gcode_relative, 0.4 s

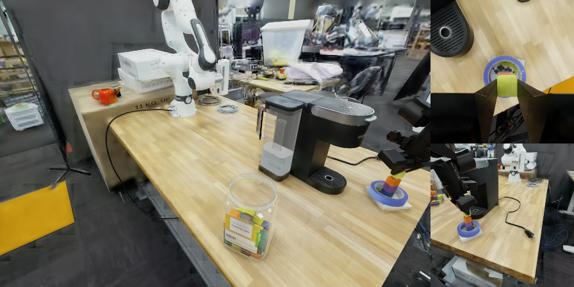R 312 -95 120, 24 -8 -97, -30 -95 0, 22. Camera 94 657 541, 78 -38 -50, -45 -89 -2

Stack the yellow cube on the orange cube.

G91 G1 X0.1 Y0.0 Z-4.7 A0.1 B0.4 C0.2 S55.0
